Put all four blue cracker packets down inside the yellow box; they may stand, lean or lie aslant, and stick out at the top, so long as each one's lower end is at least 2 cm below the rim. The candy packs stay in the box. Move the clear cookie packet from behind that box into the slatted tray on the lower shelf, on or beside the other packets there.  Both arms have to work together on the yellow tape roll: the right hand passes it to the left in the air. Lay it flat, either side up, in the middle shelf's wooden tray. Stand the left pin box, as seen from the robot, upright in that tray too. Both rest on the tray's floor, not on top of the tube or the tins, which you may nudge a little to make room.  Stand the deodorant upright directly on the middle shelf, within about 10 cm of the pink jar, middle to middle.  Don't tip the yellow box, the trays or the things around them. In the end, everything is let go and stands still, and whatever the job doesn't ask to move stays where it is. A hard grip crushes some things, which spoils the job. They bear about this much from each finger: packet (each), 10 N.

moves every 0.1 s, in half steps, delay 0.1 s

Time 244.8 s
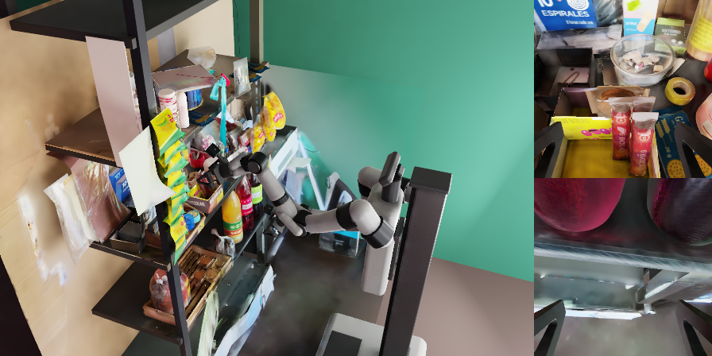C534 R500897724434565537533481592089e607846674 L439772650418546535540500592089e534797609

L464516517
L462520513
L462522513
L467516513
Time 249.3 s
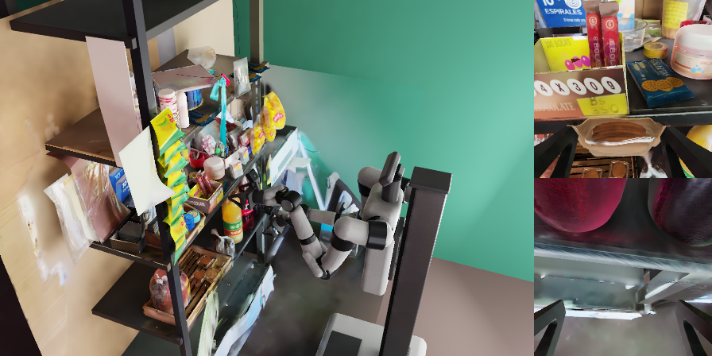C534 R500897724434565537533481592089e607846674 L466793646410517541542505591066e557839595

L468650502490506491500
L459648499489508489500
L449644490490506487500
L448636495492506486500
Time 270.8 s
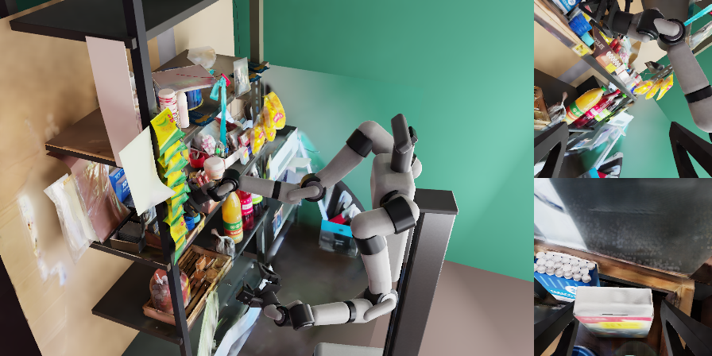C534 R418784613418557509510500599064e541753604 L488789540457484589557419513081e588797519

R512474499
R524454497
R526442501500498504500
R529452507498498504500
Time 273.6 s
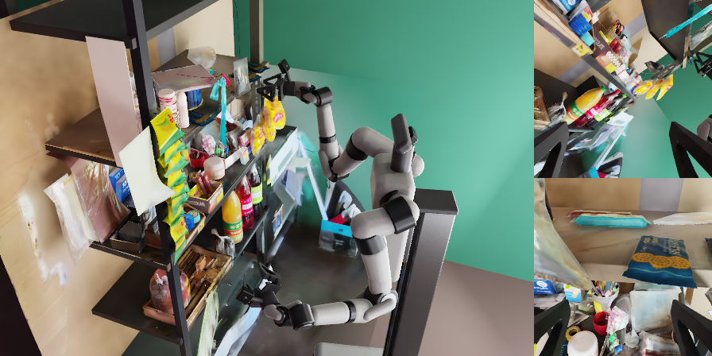C534 R494703706407506535535497594081e567766653 L488789540457484589558419513081e588797519

R509464523496538502500
R506474515496528502500
R503490512496514500500
R498500504
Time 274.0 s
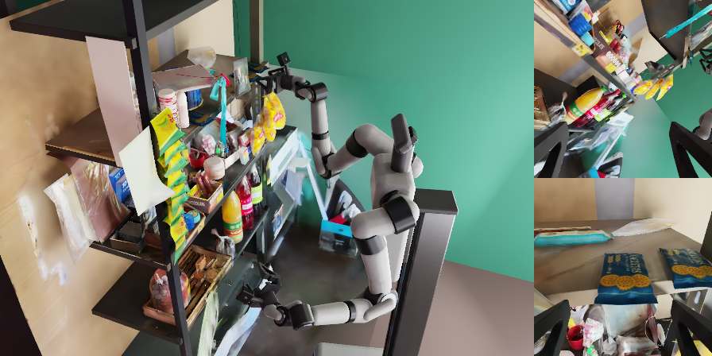C534 R496696709417505556556499583081e559761650 L488789540457484589558419513081e588797519

hold
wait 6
R490508515495498493500
R477518527490494487500
R473512525493492489500
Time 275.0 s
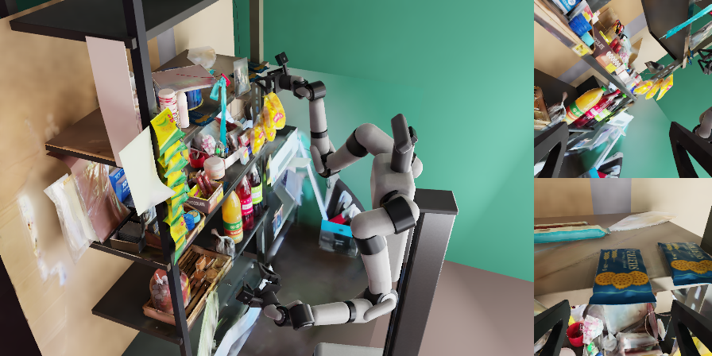C534 R495699712418510556557501582081e558759651 L488789540457484589557419513081e588797519

R472500515498494496500
R469496510
R469498510
R471500512
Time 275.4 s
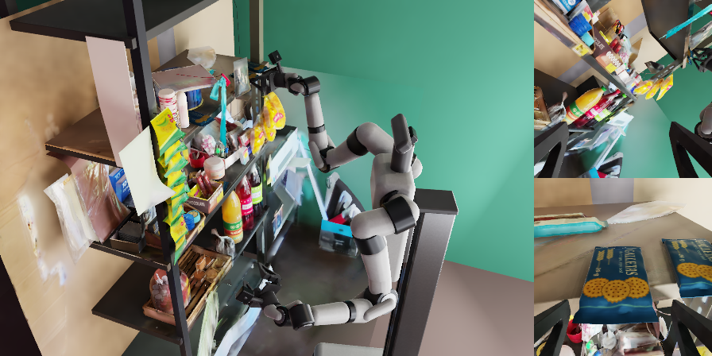C534 R489700717417515554555501584081e558756653 L488789540457484589557419513081e588797519

R475500513
R485498508502500500495
R494496501502500500495
R498496498502500500495
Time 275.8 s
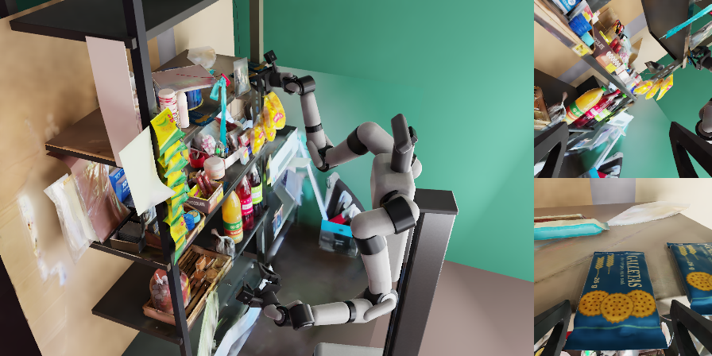C534 R485701719417515554554501584078e557754652 L488789540457484589557419513081e588797519

R500496498502500500495
R500496498502500500495
R500496500502500500495
R500498500500500500495
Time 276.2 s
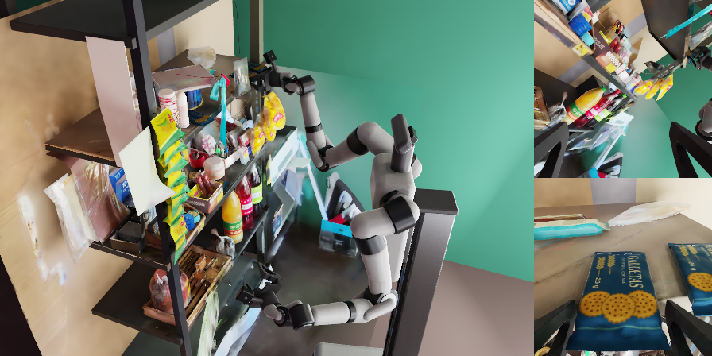C534 R485701718417515554554501584071e557754652 L488789540457484589557419513081e588797519

R500496500500500500495
R500498500500500500495
R500498500500500500495
R500498500500500500495
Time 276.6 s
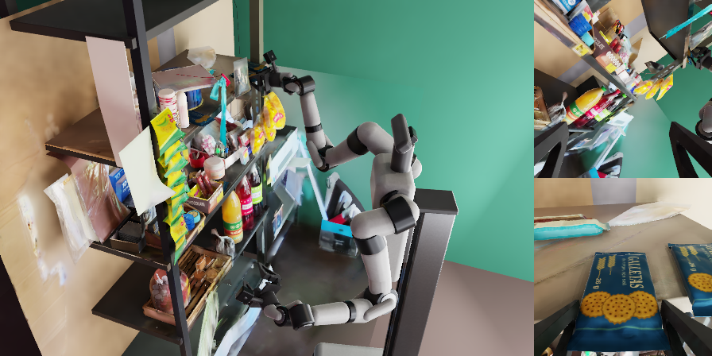C534 R485701718417515554554501584063e557754652 L488789540457484589557419513081e588797519

R500498500500500500495
R500498500500500500495
R500498498500500500495
R500498500500500500495
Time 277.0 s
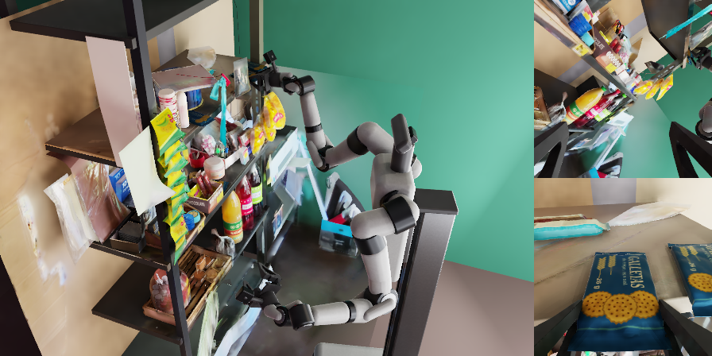C534 R485701718417515554554501584059e557754652 L488789540457484589557419513081e588797519

R500498500500500500508
hold
hold
hold
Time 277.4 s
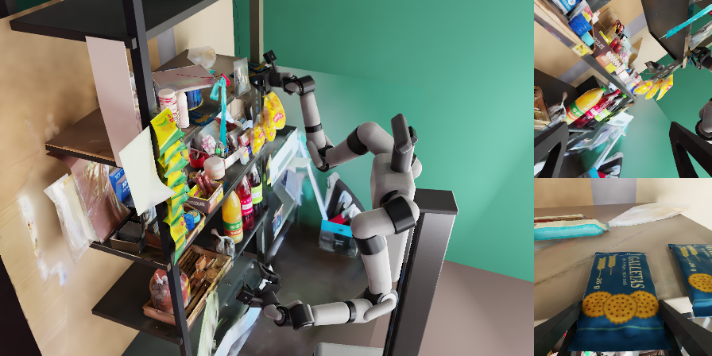C534 R485701718417515554554501584059e557754653 L488789540457484589557419513081e588797519

hold
R508482497500498502500
R513468494500496502500
R541466489503482506500
R566472482505468511500
R583482484507464511500
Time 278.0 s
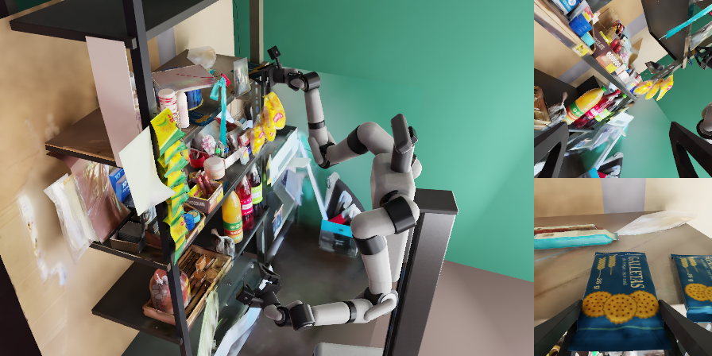C534 R488696716413512548549502587059e558753655 L488789539457484589557419514081e588797519

R576498479507458509500
R573494469516458502500
R568488458528458495500
R553488437537454488500
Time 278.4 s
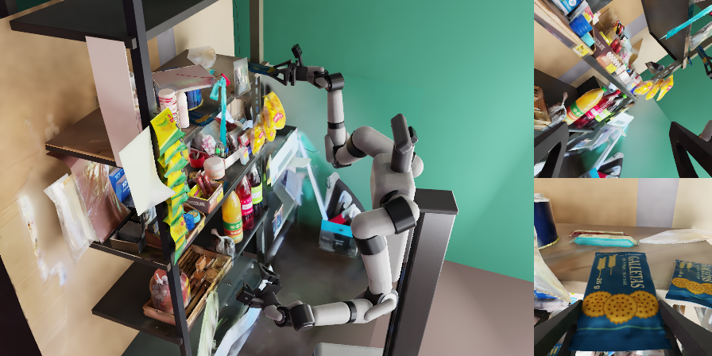C534 R506692711402502519519496598059e574758664 L489789539456484589557419514081e589797519

R544490430543454485500
R518498413546452483500
R503502407548456480500
R482510399548460480500
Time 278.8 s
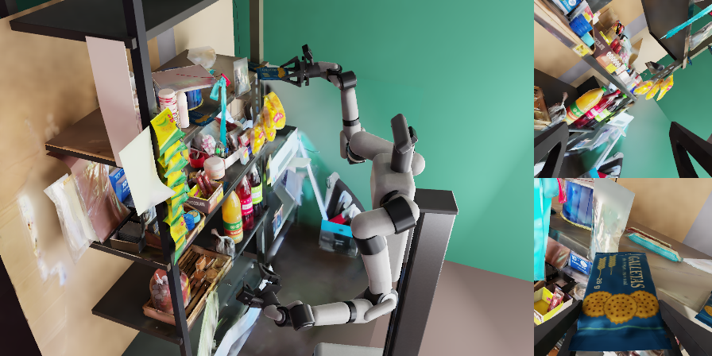C534 R513689696401510488486466593059e588758670 L488789539457484589557419514081e588797519

R470510395550464482500
R453518389552466482500e533460526
R445524394550470482500e532448530
R436528405550476482500
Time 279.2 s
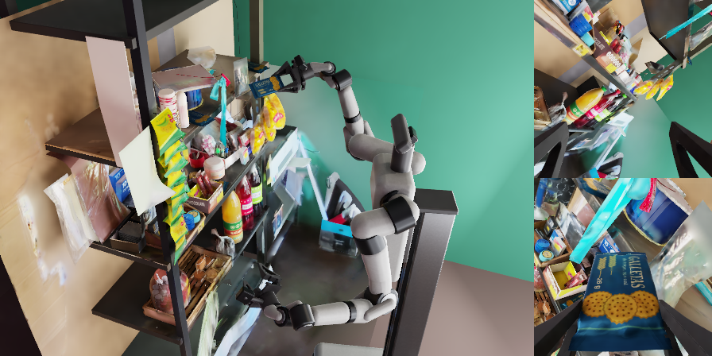C534 R506691675409529472460439569059e593752675 L488789539457484589557419514081e588797519

R435530409548476484500
R433528413549476486500
R432524417551478490500
R430528420553478490500
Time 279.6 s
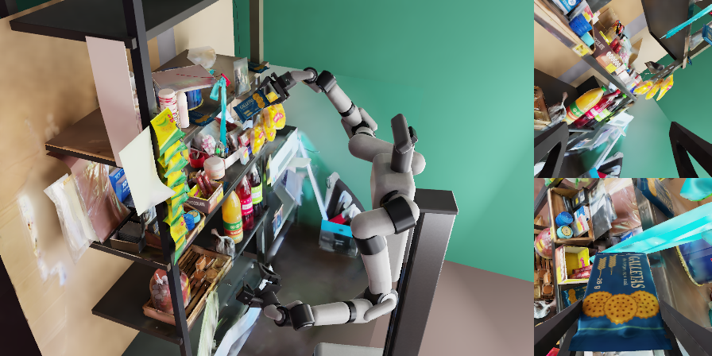C534 R492699657419550470442428537059e594738679 L488789539457484589557419514081e588797519

R431530424555478489500e509326505
R432530434559476491500e482350486
R435524443562474493500
R432528432563466491500e395496462
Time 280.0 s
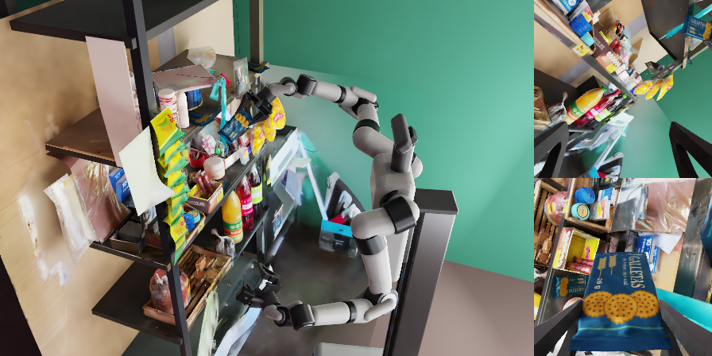C534 R477710644429567480432427500059e591714679 L488789539457484589557419514081e588797519

R431538413565458486500e384510453
R443534428557460487500
R453536457553466488500
R464548470551466486500
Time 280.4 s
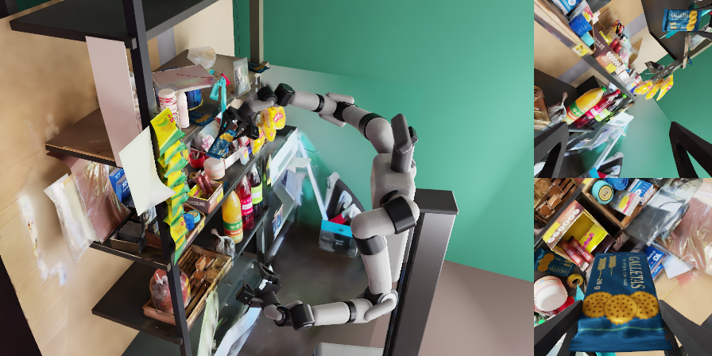C534 R464721632440580496431445452059e572715671 L488789539457484589557419514081e588797519

R472558471550464484500
R480560484552466482500e461474460
R487558493552466482500e467466460
R494544501545468485500
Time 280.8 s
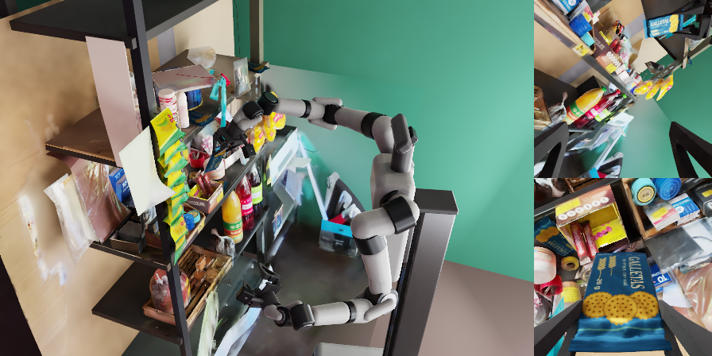C534 R459735629450585514443479421059e562713663 L488789539457484589557419514081e588797519

R496536502539472487500
R500532504529480489500
R502526502519486492500e494474483
R500508504510494497500e501472490
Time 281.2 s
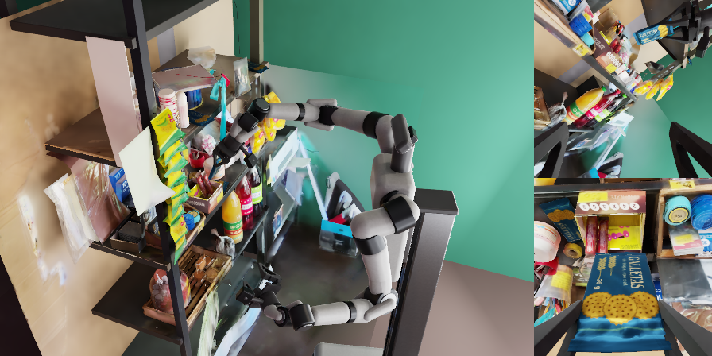C534 R459744630454585526458505409059e558711659 L488789539457484589557419514081e588797519

R498490500
R498486502
R498496502
hold
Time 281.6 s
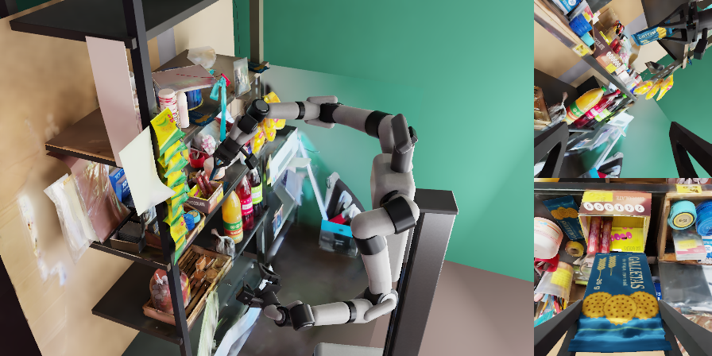C534 R459744630454584527460508409059e558708657 L488789539457484589557419514081e588797519

hold
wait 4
R481510508
R460520517
R448534516
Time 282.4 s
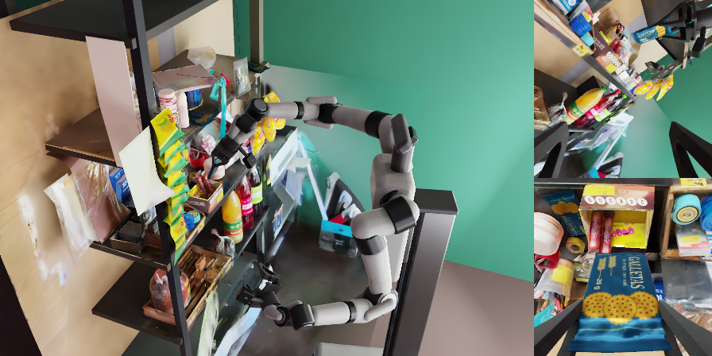C534 R456744632453584528459508409059e557709656 L488789539457484589557419514081e588797519

R447544510498496498500
R456550505
R466552500
R475552497
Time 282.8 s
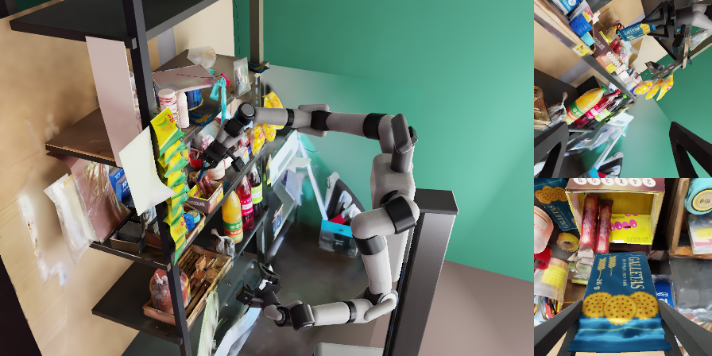C534 R446752637453584528459508409059e550713650 L488789539457484589557419514081e588797519

R479550496
R483542496
R487536491
R493534489
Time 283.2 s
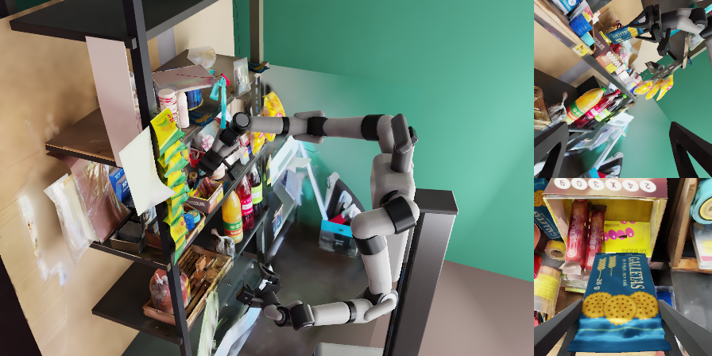C534 R442760637453584528460508409059e547717647 L488789539457484589557419514081e588797519

R495536495
R496542500
R496542500
R498542498
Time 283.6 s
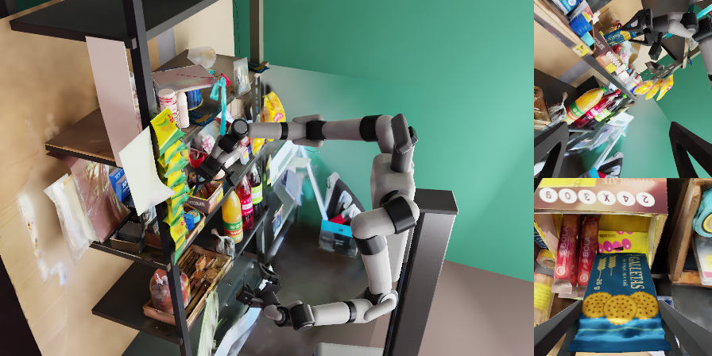C534 R441768637453584527460508409059e546721646 L488789539457484589557419514081e588797519

R498540498
R500526496
R502510496
R500500496
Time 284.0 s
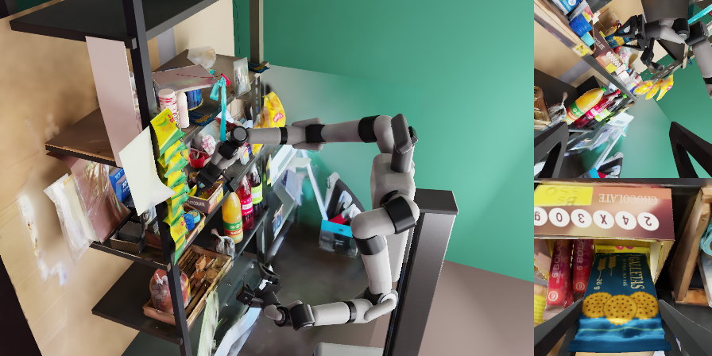C534 R441775638454584527460508409059e546724645 L488789539457484589557419514081e588797519

hold
R499502494
R499500494
R500500496
hold
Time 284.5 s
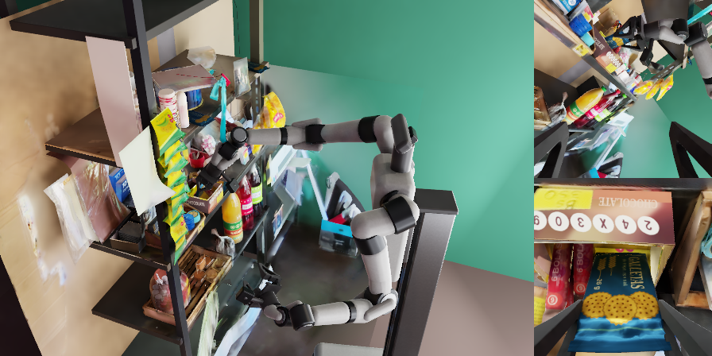C534 R441775638454584527460508409059e546724645 L488789539457484589557419514081e588797519

hold
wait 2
R500500500500500500523
R500500500500500500523
R500500500500500500513
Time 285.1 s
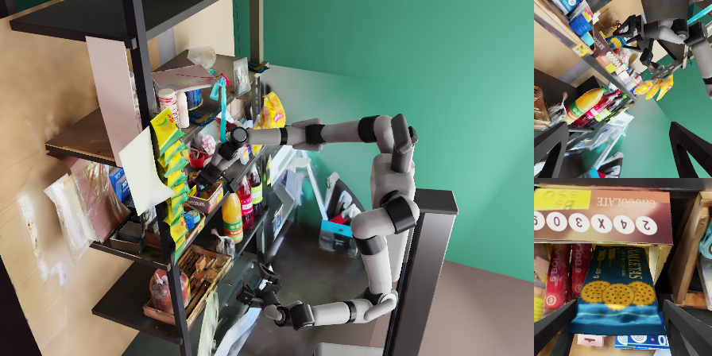C534 R441775637454584527460508409074e546724645 L488789539457484589557419514081e588797519

hold
hold
hold
R511478493
R525456487
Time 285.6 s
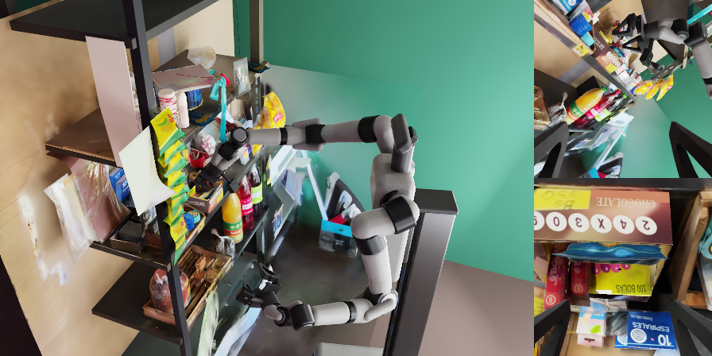C534 R441775637454585526461507408081e547724646 L488789539457484589557419514081e588797519

R532452494497504506500
R534460512493512513500
R545486527484520520500
R554504534475526527500
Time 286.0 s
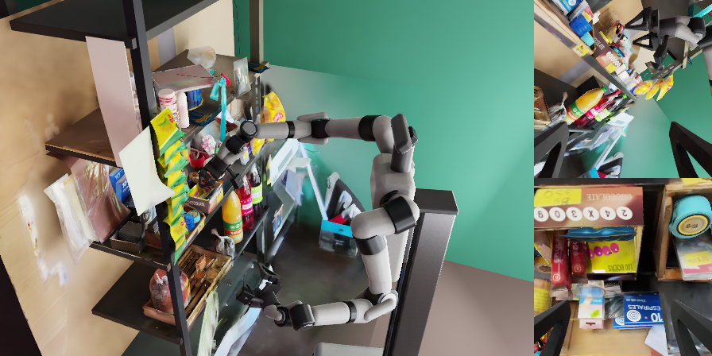C534 R446765632447582523457497410081e554723655 L488789539457484589557419514081e588797519

R558512550469534532500
R555508558466540536500
R550504563466542536500
R544502565466542534500
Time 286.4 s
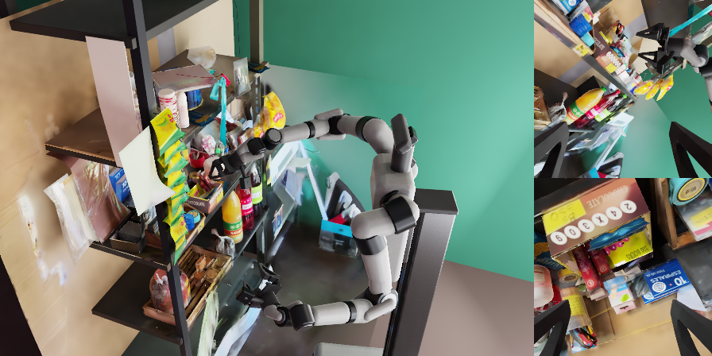C534 R456764639431570519442464427081e570727670 L488789539457484589557419514081e588797519

R536492570464544534500
R534488570462544535500
R531486573462542533500
R529484575461542531500
